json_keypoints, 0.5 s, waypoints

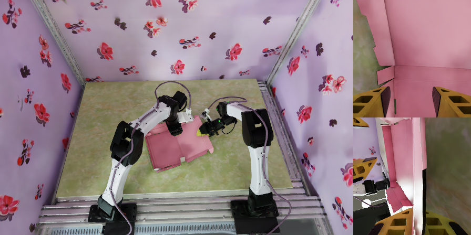R 355 -92 53, -27 86 -43, 13 -41 -90, 2. L 381 28 80, 11 -14 -98, -95 -30 -7, 45. Camera -150 43 986, 55 -2 -84, -3 -100 1
{"right": {"points": [387.5, -195.7, 104.6, 353.9, -87.9, 62.7, 356.8, -96.8, 43.1]}, "left": {"points": [367.7, 44.5, 198.3, 350.3, 17.9, 78.1, 412.5, 37.8, 82.5]}}

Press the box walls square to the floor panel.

{"right": {"points": [386.7, -196.1, 104.4, 353.4, -88.6, 61.4, 356.1, -96.9, 43.4]}, "left": {"points": [396.8, 53.6, 196.3, 383.4, 30.8, 74.7, 445.9, 50.5, 82.0]}}
